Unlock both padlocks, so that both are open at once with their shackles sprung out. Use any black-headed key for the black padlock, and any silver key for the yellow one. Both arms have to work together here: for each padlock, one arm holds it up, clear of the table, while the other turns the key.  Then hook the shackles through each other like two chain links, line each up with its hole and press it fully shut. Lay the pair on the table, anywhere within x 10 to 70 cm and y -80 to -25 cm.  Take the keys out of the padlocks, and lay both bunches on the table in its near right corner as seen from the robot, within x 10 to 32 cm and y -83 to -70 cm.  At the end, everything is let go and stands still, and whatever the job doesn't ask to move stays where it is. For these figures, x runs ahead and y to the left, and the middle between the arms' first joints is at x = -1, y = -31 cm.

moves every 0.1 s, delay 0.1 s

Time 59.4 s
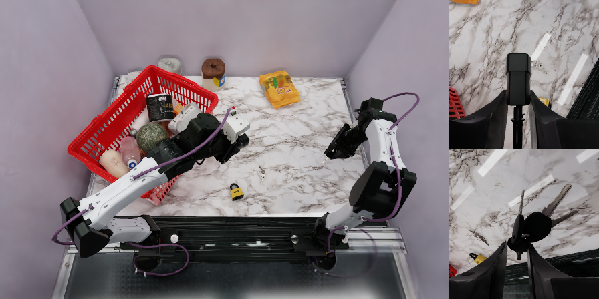C562 R608716361490598518577520439025 L516675348574546549554503416024

R534525470482497493490 L500501494513512507490
R537529468481498493490 L499502495514513507490
R534538469482498493490 L498502495517515509490
R526543473484498494490 L499502495519516510490
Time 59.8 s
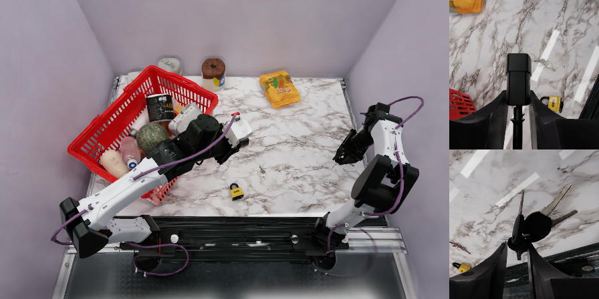C562 R616722357495599511578510438025 L516675347575546548547515413024

R516534480488497496490 L500502495515514508490
R511533485491498498490 L500501495515514508490
R508530488493498499490 L500502495514513508490
R506530488493499499490 L500502495514513507490
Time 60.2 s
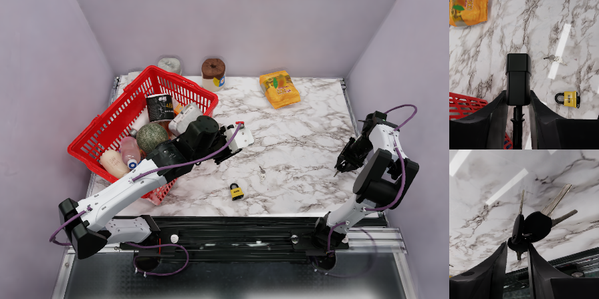C562 R620731354499600505579504439025 L515675348576546546535531412024

R505525488492499500490 L500502494511511506490
R505522488493499500490 L500502494513512506490
R505519488493499500490 L501501494514513507490
R504519486492499500490 L501502494514513507490
